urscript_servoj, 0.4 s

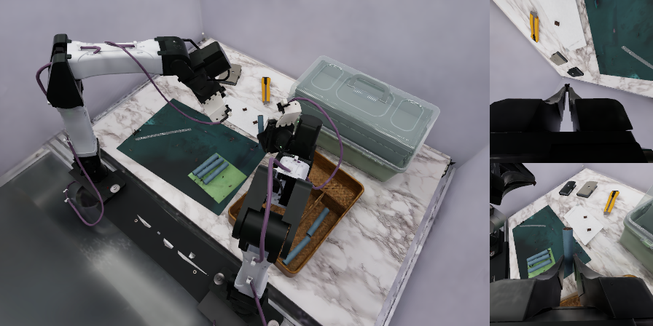R joints 15 102 56 20 -50 -5, 389 -69 140, 35 89 -28, 86 -43 -27, 17. L joints -35 104 94 -57 -21 80, 396 149 202, 51 10 -86, -82 38 -44, 4. Camera -58 -349 831, 41 32 -85, 62 -79 0
servoj([0.2597, 1.7883, 0.9750, 0.3449, -0.8761, -0.0957]) # right
rq_move(202) # right
servoj([-0.6142, 1.8156, 1.6401, -0.9947, -0.3721, 1.4002]) # left
rq_move(241) # left

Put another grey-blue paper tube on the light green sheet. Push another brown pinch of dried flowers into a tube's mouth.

servoj([0.3574, 2.0082, 1.0509, 0.8291, -1.0216, 0.0066]) # right
rq_move(227) # right
servoj([-0.6925, 1.7963, 1.6665, -1.0744, -0.5069, 1.5944]) # left
rq_move(254) # left
